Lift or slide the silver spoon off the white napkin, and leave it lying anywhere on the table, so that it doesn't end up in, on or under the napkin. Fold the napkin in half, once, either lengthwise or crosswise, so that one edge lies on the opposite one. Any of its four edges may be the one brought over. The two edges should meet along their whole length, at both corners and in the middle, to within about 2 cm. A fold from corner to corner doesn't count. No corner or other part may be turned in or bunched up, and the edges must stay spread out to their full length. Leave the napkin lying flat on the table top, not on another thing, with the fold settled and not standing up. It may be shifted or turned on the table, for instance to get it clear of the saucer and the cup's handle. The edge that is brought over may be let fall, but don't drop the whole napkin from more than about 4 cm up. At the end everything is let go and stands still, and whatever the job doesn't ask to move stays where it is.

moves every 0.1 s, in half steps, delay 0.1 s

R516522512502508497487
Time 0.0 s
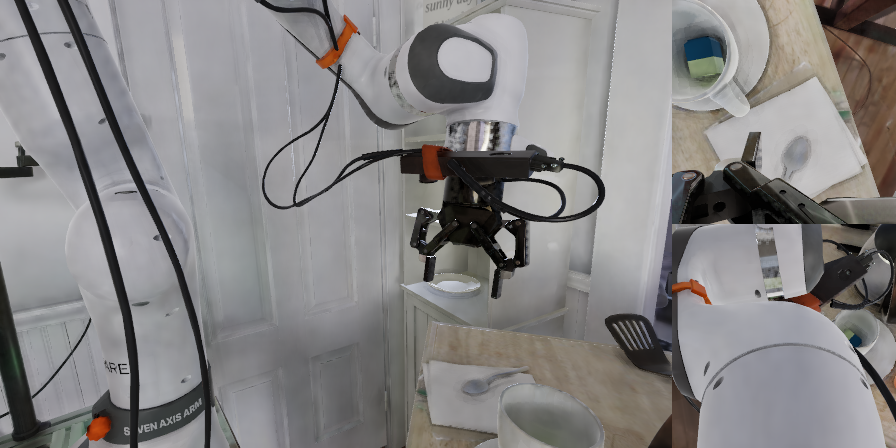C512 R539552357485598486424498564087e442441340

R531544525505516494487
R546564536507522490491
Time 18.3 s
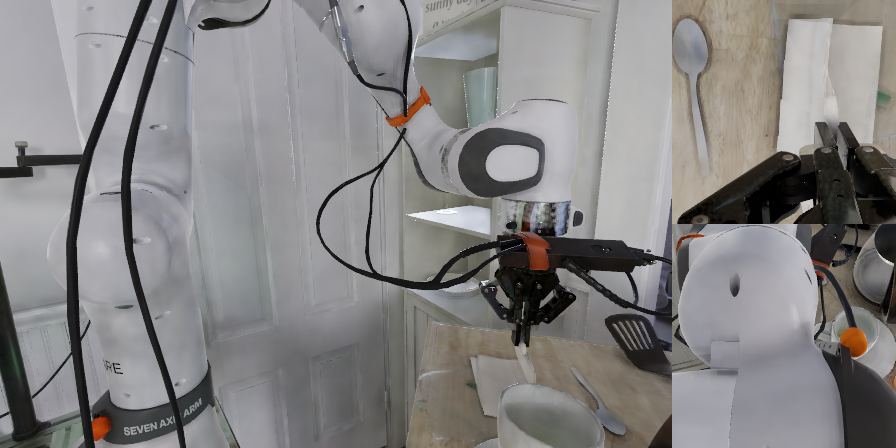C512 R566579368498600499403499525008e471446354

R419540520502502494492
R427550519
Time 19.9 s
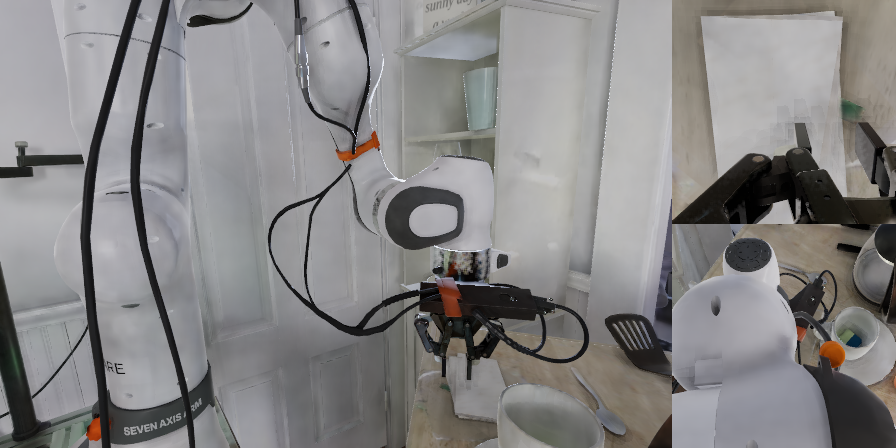C512 R545594373500600499403501525037e468445354

R516358499501502498523
R516336495501502498540
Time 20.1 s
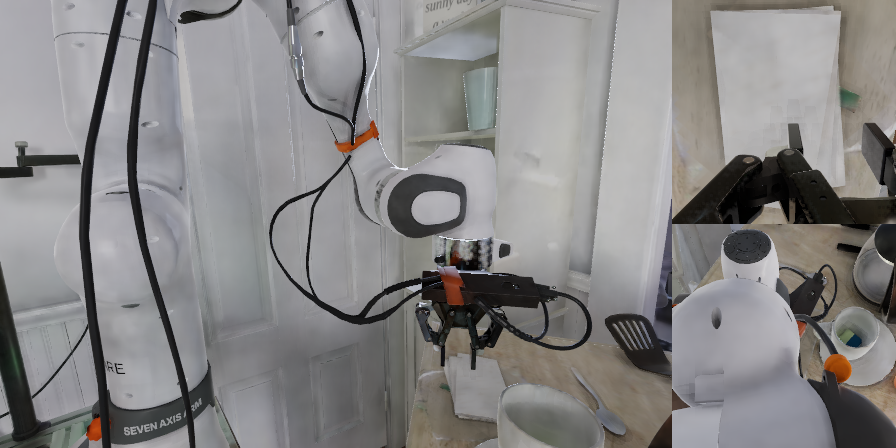C512 R546589374500600500403500525047e464444353

R514326488501502498536
R508372486500502500528
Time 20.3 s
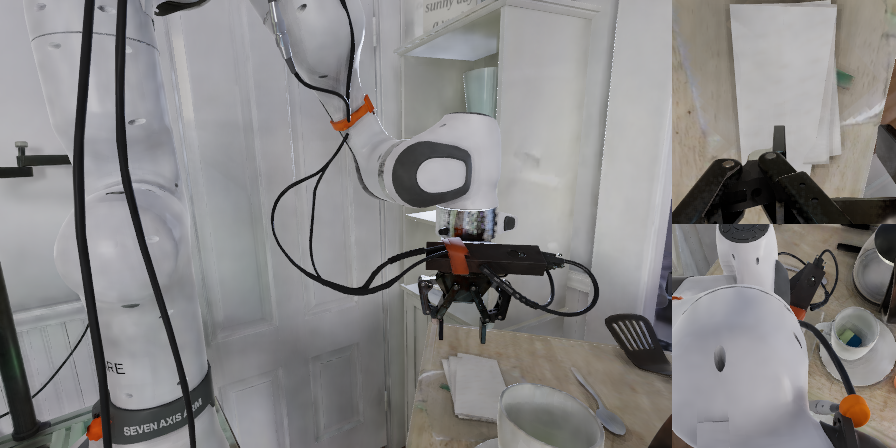C512 R548577375501600500403500525064e456442350

R503422485498502499519
R499468487497502500511
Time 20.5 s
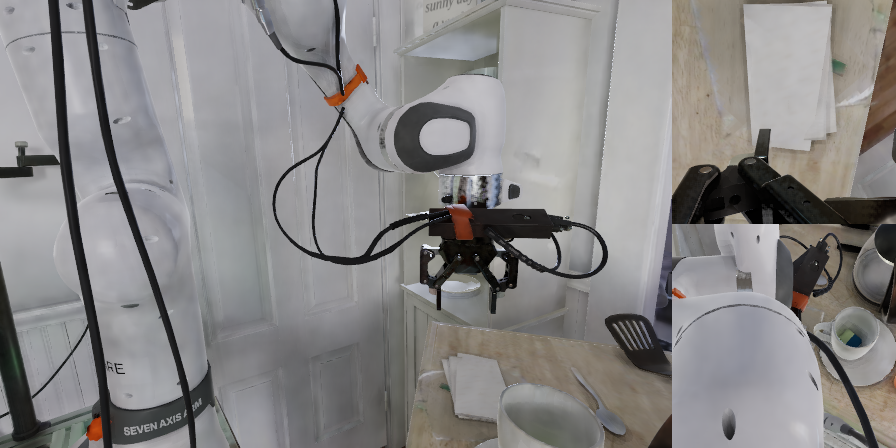C512 R549567374501600501403501525080e450441347

R500494490
R500502490
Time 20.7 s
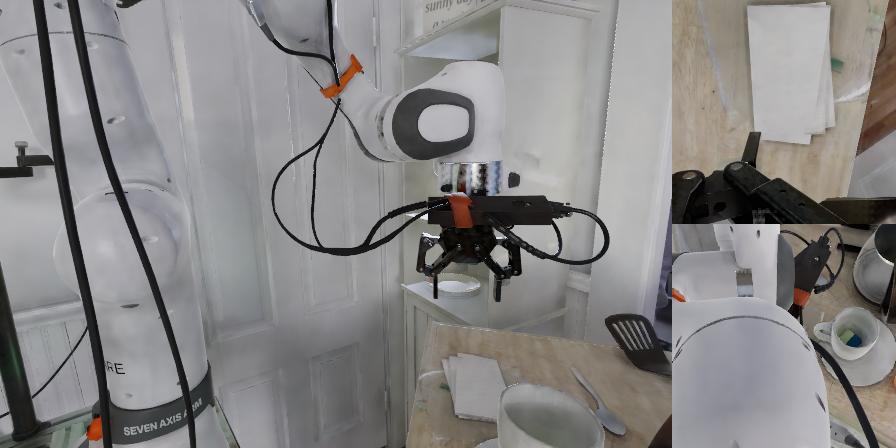C512 R549564374502600501403502525087e448441346

R501502491
R503500492
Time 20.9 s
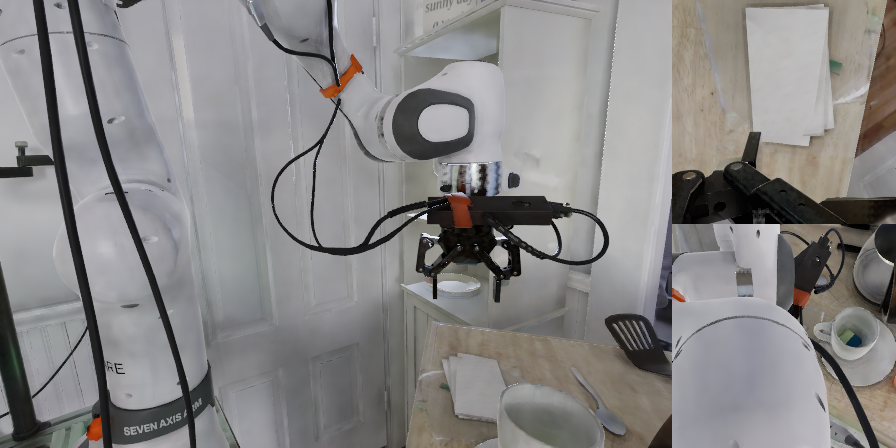C512 R548565374502600501403501525087e448441346

R505500494
R505498496
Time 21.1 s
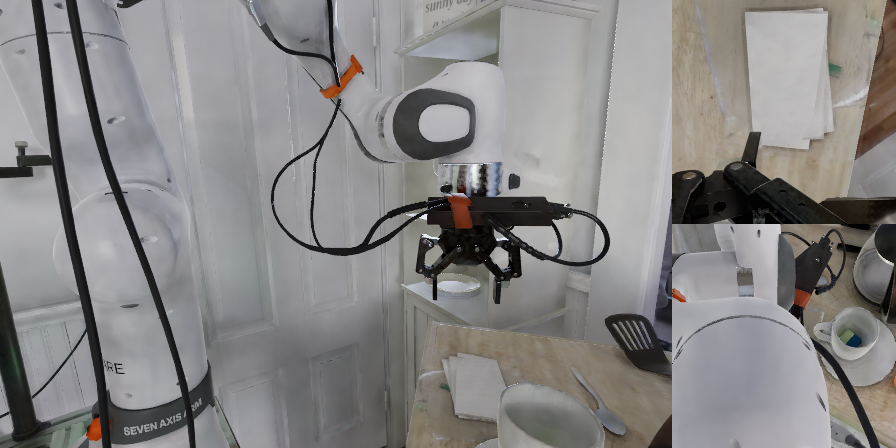C512 R548565373501600500403501526087e448441346

R506498499
R504498501
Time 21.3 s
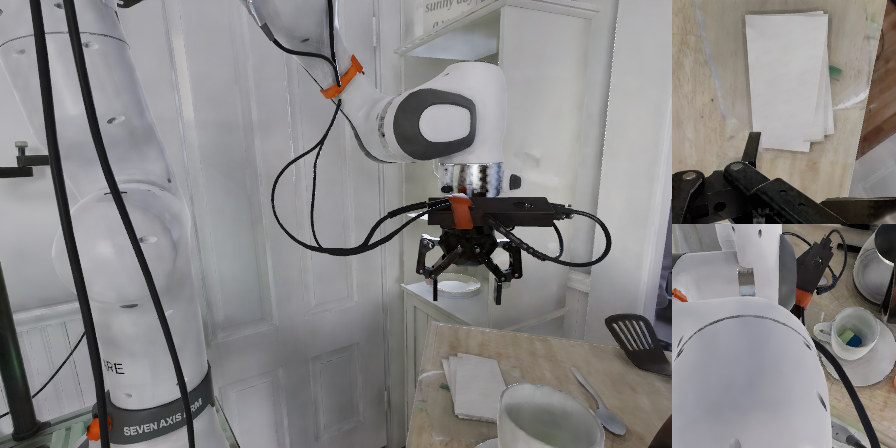C512 R548565373501600500403501526087e448441346

R503498502
hold
